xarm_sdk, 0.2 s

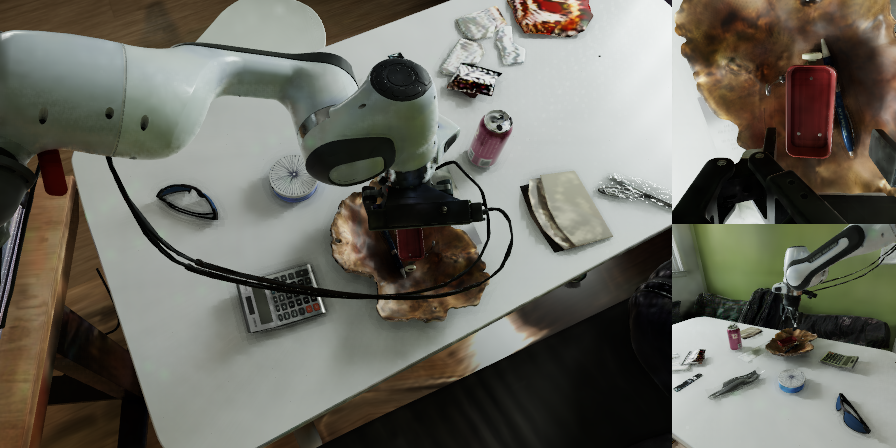R 806 76 131, 15 -3 -99, -98 8 -16, 70. Camera 648 -308 897, 4 45 -89, 100 -8 0
arm.set_servo_cartesian([806.5, 76.4, 130.7, -171.1, -1.0, -94.6])
arm.set_gripper_position(674)

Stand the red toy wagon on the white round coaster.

arm.set_servo_cartesian([808.1, 82.3, 130.7, -171.3, 0.5, -93.0])
arm.set_gripper_position(667)
